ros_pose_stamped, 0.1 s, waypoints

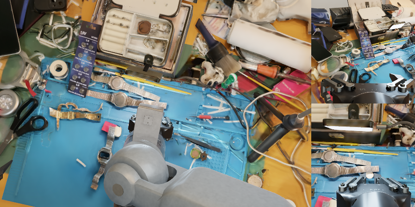R 499 51 11, 52 8 -85, 15 -99 0, 18. L 306 324 124, 79 -24 -57, -29 -96 0, 103. Camera 355 0 770, 21 7 -98, 34 -94 0
right_pose: {position: {x: 0.4985, y: 0.0515, z: 0.0113}, orientation: {x: -0.960, y: -0.070, z: -0.270, w: 0.021}}
right_gripper: {position: 0.0181}
left_pose: {position: {x: 0.3062, y: 0.3244, z: 0.1244}, orientation: {x: 0.877, y: -0.128, z: 0.458, w: 0.068}}
left_gripper: {position: 0.1032}

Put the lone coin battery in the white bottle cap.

right_pose: {position: {x: 0.4986, y: 0.0511, z: 0.0113}, orientation: {x: -0.959, y: -0.070, z: -0.274, w: 0.016}}
right_gripper: {position: 0.0106}
